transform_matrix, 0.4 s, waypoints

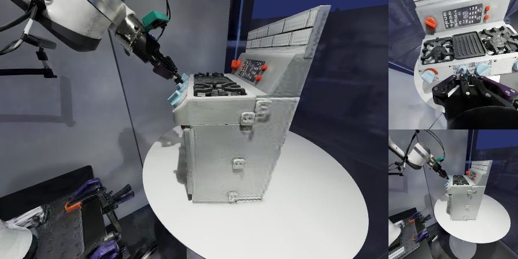R 544 71 366, 57 -43 -70, -69 -71 -13, 10. Camera 266 -362 454, 54 69 -48, 78 -62 -2
matrix: 0.439 -0.695 0.570 0.544 -0.560 -0.707 -0.431 0.071 0.703 -0.130 -0.700 0.366; gripper: 0.010

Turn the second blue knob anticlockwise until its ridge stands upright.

matrix: 0.579 -0.593 0.560 0.536 -0.394 -0.805 -0.444 0.078 0.714 0.036 -0.700 0.374; gripper: 0.030
